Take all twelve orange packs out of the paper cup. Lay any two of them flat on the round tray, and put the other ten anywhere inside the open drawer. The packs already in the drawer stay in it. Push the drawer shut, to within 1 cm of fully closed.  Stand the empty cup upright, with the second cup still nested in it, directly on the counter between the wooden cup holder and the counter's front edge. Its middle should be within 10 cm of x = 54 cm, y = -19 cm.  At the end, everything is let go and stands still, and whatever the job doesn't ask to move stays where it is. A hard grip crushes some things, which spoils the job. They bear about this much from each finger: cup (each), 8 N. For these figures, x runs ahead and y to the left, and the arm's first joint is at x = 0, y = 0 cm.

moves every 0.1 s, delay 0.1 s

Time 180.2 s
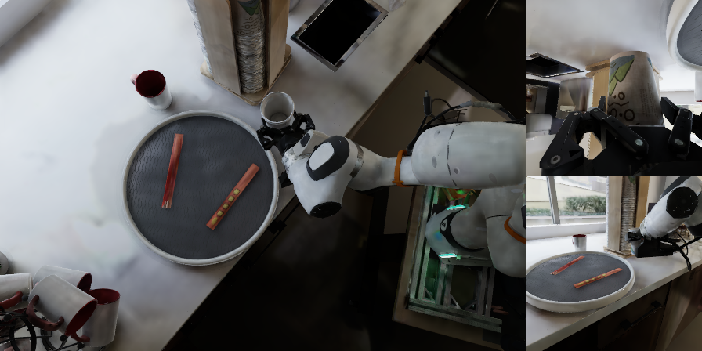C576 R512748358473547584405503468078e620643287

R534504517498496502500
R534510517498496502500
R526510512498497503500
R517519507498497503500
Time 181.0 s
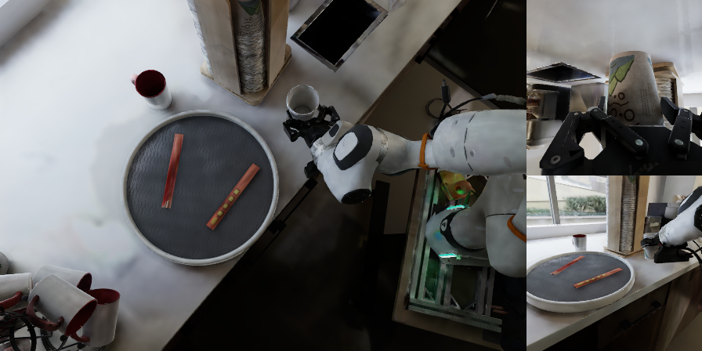C576 R527756364471547584406502467078e624642289

R493533503
R492527503
R490523504
R489516504500498502506
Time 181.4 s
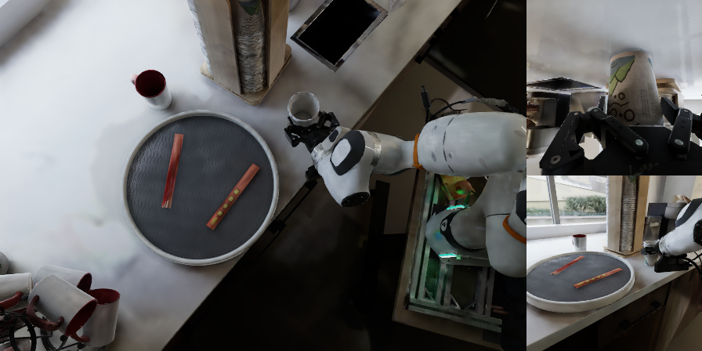C576 R528766364471548583406502466078e618644290

R489510504500498502506
R489506504500498502505
R489503503
R490503503
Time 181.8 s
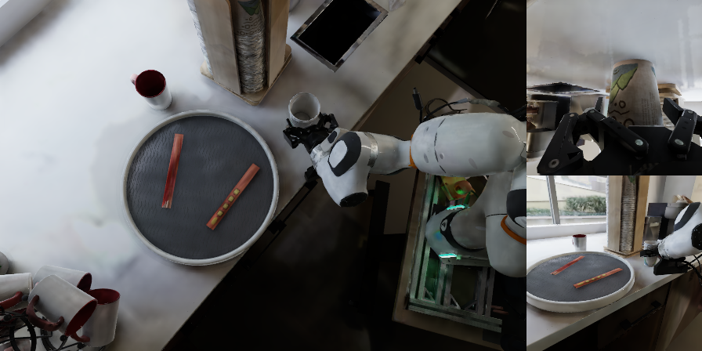C576 R528768364471548583406502466085e616645291

R490503503
R492504502
R494504502
R497503500
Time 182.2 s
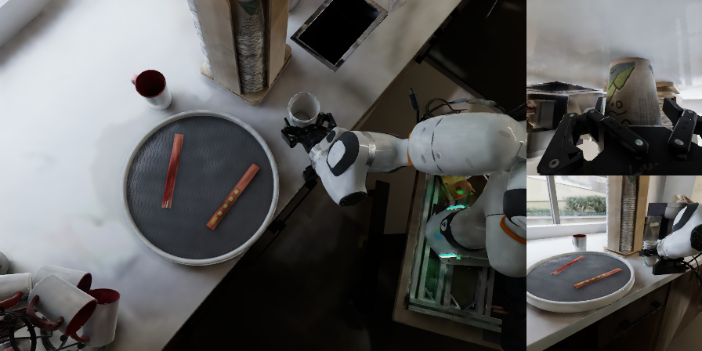C576 R526768365469546583406501465085e614645291

R498502500
R503501488
R508500478
R513499467
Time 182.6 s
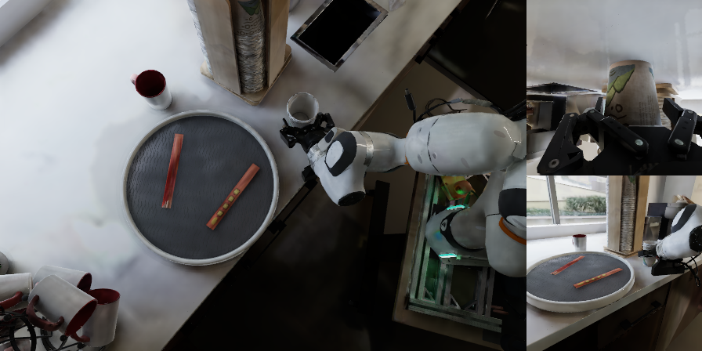C576 R525769364468547582407500464085e614646291

R520497461
R525482457
R528469456501503500500
R528448461502503500500
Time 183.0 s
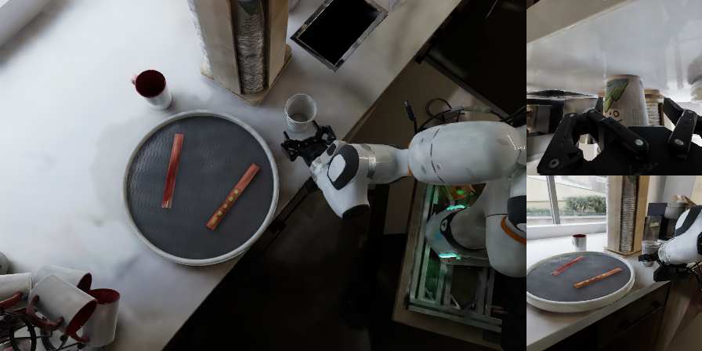C576 R526770354467548581407499463085e617644289

R528433467502502499500
R529426472502502498500
R530425474
R530437478501501498500
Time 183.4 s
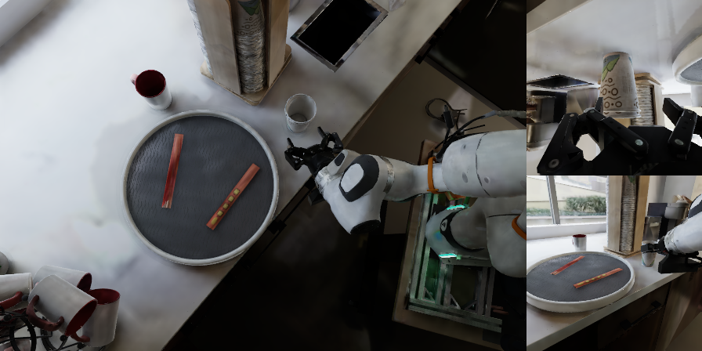C576 R528754345467547582407498464085e632640285

R529451480501501497500
R526472487501501497500
R523487491500502496500
R520497495500502496500
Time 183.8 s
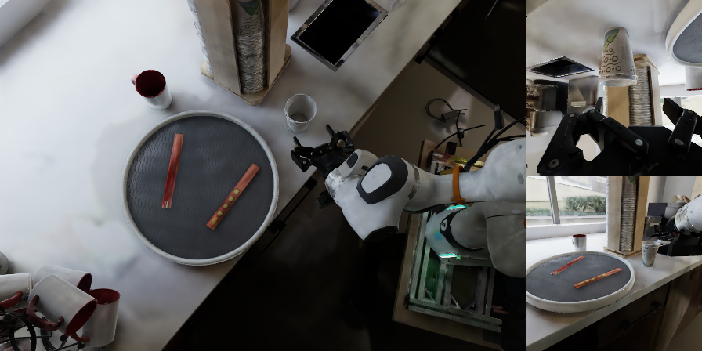C576 R530739340466546582407497463085e648640283

R517501496500502496500
R516502497500502496500
R515501497500502496500
R512500497500502497500
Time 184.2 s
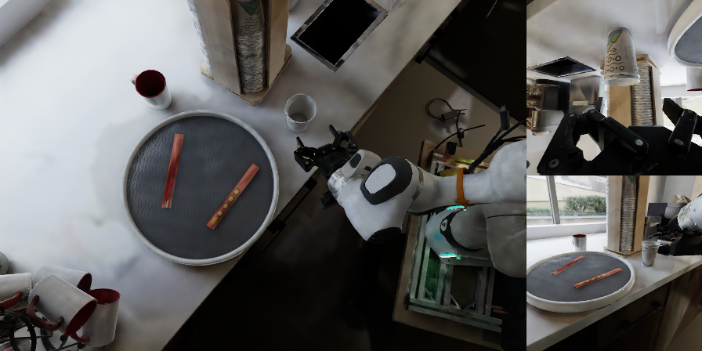C576 R532738340467547582407498463085e651640283

R508499498
R505499499
R502500500
hold
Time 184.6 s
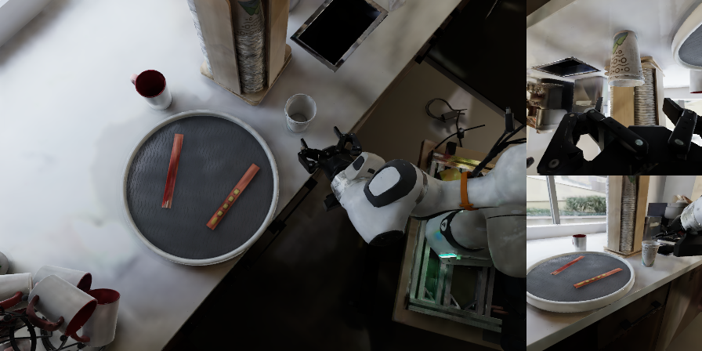C576 R535738339469547582406500465085e653640283

hold
hold
hold
hold
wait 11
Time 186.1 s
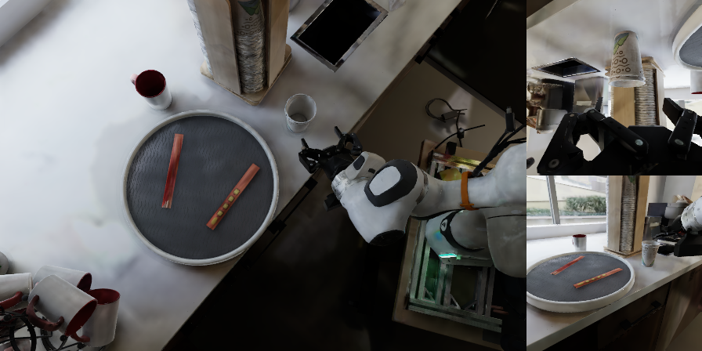C576 R535738339469547582406501465085e653640283

hold
hold
hold
hold
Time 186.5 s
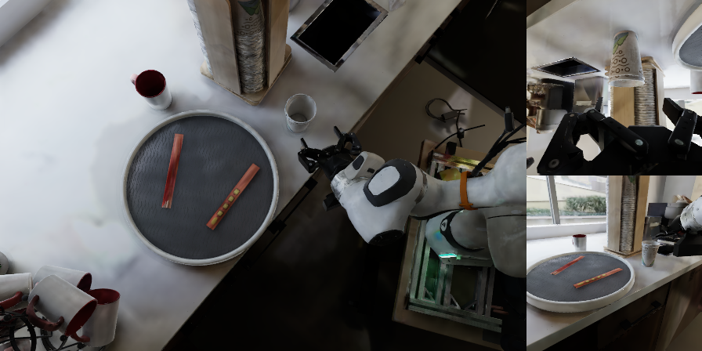C576 R535738339469547582406501465085e653640283

done
